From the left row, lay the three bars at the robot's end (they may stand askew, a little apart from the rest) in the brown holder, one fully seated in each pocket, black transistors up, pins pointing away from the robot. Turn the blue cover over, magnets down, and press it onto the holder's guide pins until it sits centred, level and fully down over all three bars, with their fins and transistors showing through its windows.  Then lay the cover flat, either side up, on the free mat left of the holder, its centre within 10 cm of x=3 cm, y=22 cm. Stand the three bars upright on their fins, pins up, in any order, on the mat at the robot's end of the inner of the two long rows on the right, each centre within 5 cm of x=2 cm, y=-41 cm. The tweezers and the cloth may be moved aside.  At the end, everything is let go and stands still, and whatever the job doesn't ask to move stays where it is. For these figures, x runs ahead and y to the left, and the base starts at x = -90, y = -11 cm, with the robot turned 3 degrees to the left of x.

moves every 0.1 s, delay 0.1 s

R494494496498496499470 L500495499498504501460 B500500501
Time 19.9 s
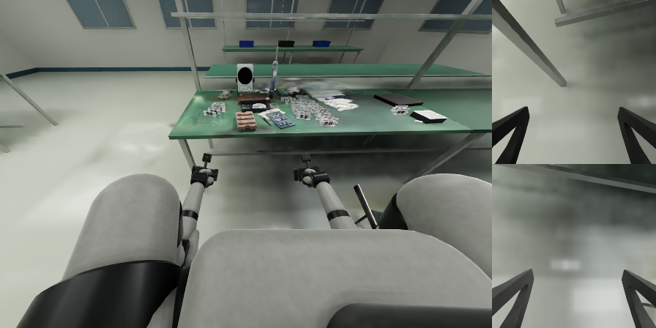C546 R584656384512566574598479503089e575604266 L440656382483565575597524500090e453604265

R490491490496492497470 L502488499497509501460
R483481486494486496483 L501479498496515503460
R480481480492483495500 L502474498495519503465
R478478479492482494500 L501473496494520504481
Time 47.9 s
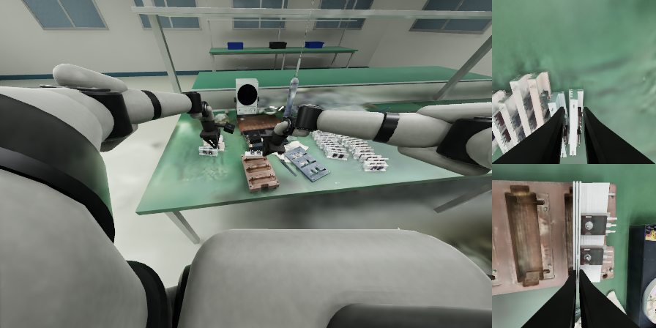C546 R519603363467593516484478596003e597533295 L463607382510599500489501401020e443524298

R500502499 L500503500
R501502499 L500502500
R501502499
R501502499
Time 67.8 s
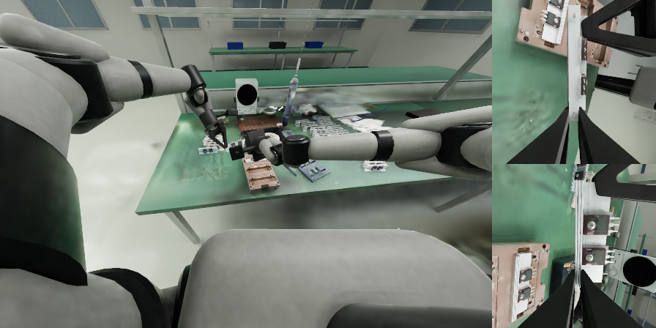C546 R500588361453556568475418551006e595534294 L480587356548579462535443425009e444514295

L500501500500500500511
hold
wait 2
L495492504
L490484508
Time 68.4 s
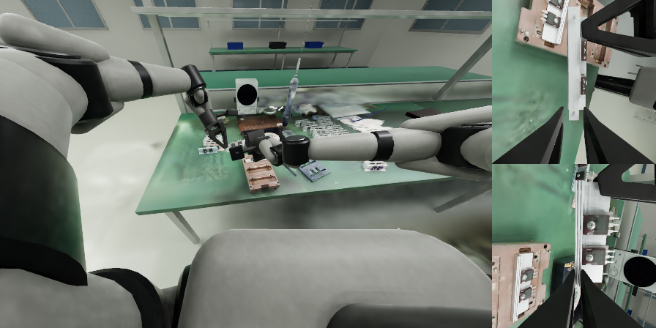C546 R500588361453556568475418551006e595534294 L480587356548579463535443426020e444514295

R504502497496501500495 L480488516504503502500
R508503495492501500495 L475496521509505503500
R507502497494501500495 L483501513506504502500
R509501496492502500495 L482509512507504503500
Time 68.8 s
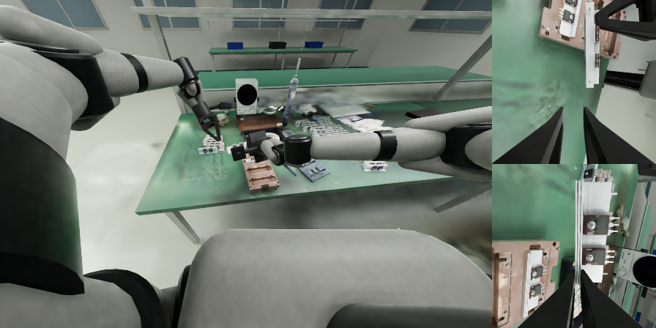C546 R502590360455561565476421557005e597534294 L473583362545583467534450420020e444513295

R513504491486503499495 L476515517510506504500
R510500494490502500495 L480512513508503503500
R513499496490502500495 L477513512508502503500
R514502491486502500495 L474515517511505504500
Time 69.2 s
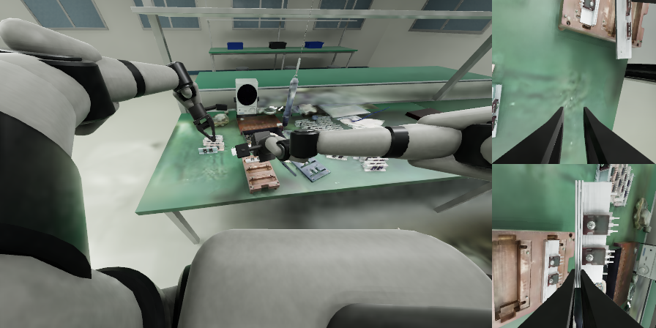C546 R506592358457571556477431569005e599532291 L466587367540588474530460413020e443515295

R511500494490502499495 L480512513508504503500
R511500495491502499495 L478512512508503503500
R513502491486502500495 L475514518511505504500
R511499495490502500495 L479511513508503503500e500504502
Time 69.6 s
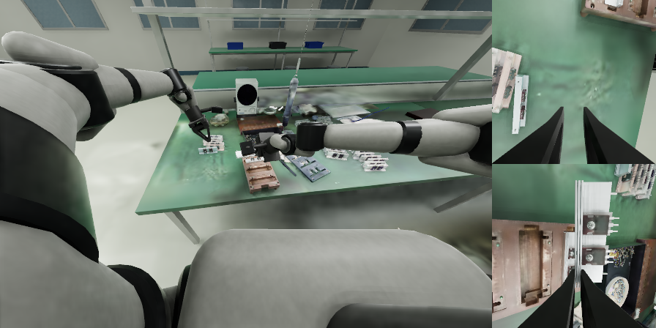C546 R511595353460582541479448583005e601529289 L458592375534593485523476406020e441518295

R513500496491503499495 L477513511507503503500
R515503492486503499495 L476514517511506504500
R511500496490502500495 L483510514508504503500
R514500500492503499495 L483513510506503503500
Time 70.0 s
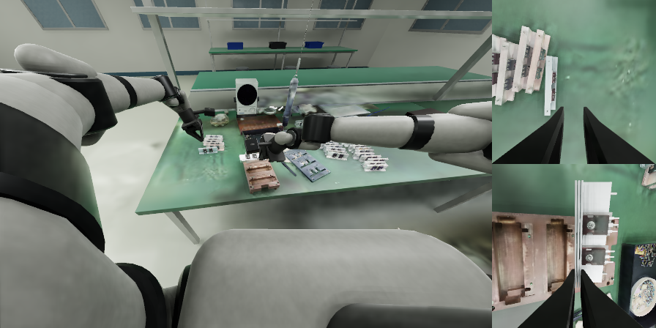C546 R515596350461587530481460590005e602528288 L449595379530595494520487403020e441520296

R512502495489502499495 L482514513508505503500
R512501495489502499495 L482514514509504503500
R510505499494502499495 L490517507504502502500
R506509500497502498495 L496517503502502501500
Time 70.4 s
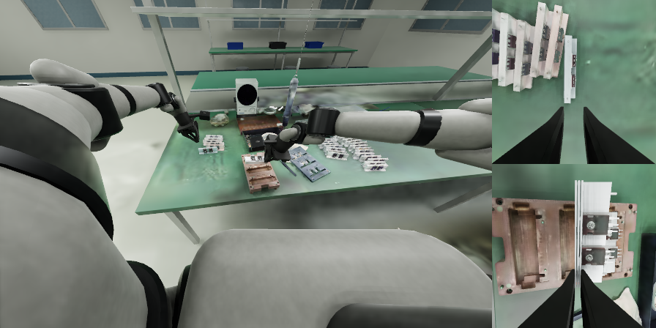C546 R520597348463591519483473595005e603526287 L442600384527596502516498401020e440523297

R503511499497501498495 L499516502
R502510498497501498495 L499514501
R501509497 L499511501
R502508498498500499495 L499509502501501501500
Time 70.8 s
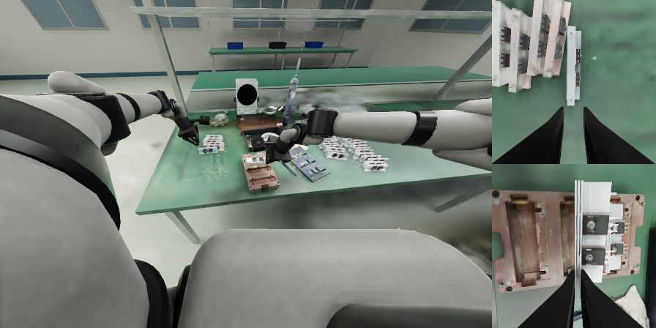C546 R521600348465592517484476596005e603527287 L441605384527596503515499401020e441526298

R503508499498500499495 L500509502
R503508499498501499495 L500509501
R502508498498500499495 L499509501
R501506498 L499506501
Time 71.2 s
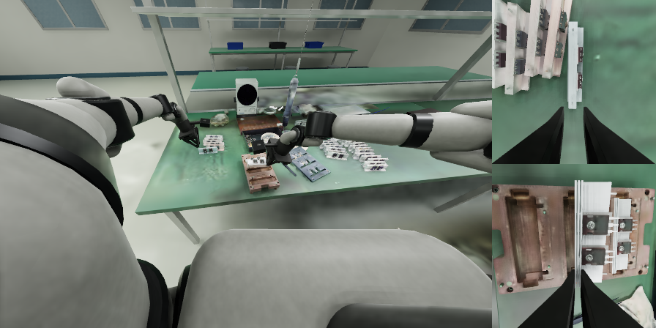C546 R522602348466593516484478596005e603528288 L441608385526596504514500401020e441528299

R501503500 L500503501
L501501501
Le497501498
hold
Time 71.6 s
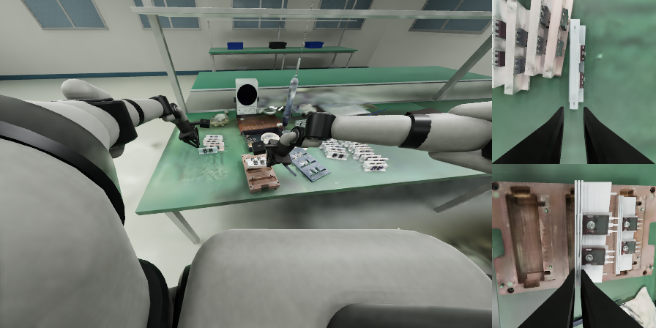C546 R522603348467593515484479596005e602528288 L441608386526596504514501401020e441529299

L501503498
L497502498
L497501499
hold
